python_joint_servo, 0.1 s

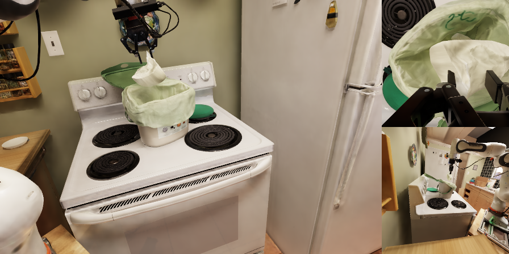R joints 15 7 8 -82 -8 93 -29, 577 194 345, 8 -11 -99, -77 63 -13, 41. Camera 17 -455 438, 70 58 -42, 60 -79 -9
arm.servo_j([0.260, 0.114, 0.132, -1.429, -0.147, 1.620, -0.501])
arm.gripper.move(0.041)

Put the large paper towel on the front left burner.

arm.servo_j([0.300, 0.003, 0.162, -1.569, -0.225, 1.617, -0.429])
arm.gripper.move(0.004)
